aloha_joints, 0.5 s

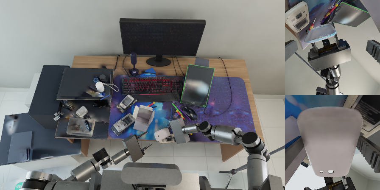R joints 159 -74 -39 61 -7 20 37, 423 -104 65, 10 67 -73, -82 -36 -44, 61. L joints -83 -95 135 -72 -147 12 21, 368 10 101, 61 -78 -15, 63 36 69, 78. Camera -44 12 1402, 48 3 -87, 4 -100 -1
[-1.447, -1.650, 2.352, -1.254, -2.570, 0.215, 0.371, 1.00, 2.779, -1.300, -0.675, 1.060, -0.120, 0.352, 0.638, 0.78]

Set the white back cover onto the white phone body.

[-1.447, -1.649, 2.352, -1.254, -2.570, 0.215, 0.371, 1.00, 2.891, -1.334, -0.776, 1.100, -0.397, 0.342, 1.146, 0.74]
